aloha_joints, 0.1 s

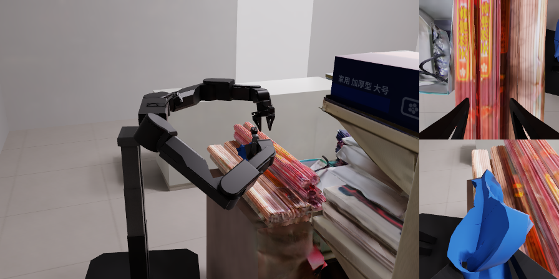R joints -56 29 51 -85 -80 54 60, 538 -20 -151, -12 82 -56, 99 14 1, 28. L joints 94 -39 -91 70 95 -46 -74, 645 187 -99, 8 -32 -94, -97 -24 0, 50. Torso joints 100. Base. Camera 205 -1620 516, 8 94 -34, 100 -9 0
[1.644, -0.683, -1.588, 1.214, 1.657, -0.794, -1.294, 0.50, -0.986, 0.506, 0.898, -1.477, -1.391, 0.947, 1.051, 0.28, 0.100, 0.000, 0.000, 0.000]

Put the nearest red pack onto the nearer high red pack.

[1.654, -0.683, -1.628, 1.214, 1.664, -0.796, -1.254, 0.51, -0.954, 0.466, 0.899, -1.426, -1.309, 1.010, 1.012, 0.00, 0.100, 0.000, 0.000, 0.000]
